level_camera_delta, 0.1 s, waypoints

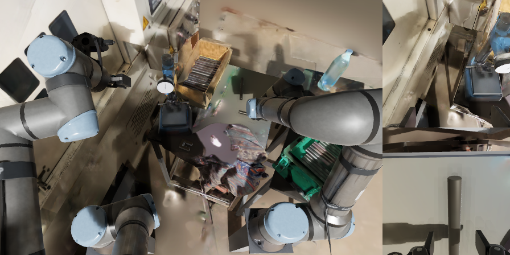R 300 969 641, -28 96 10, -34 -1 -94, 53. L -259 559 477, 0 87 50, 100 -1 2, 88. Camera 996, -1 86 50, 100 2 0

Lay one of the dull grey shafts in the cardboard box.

R500510499501500500459
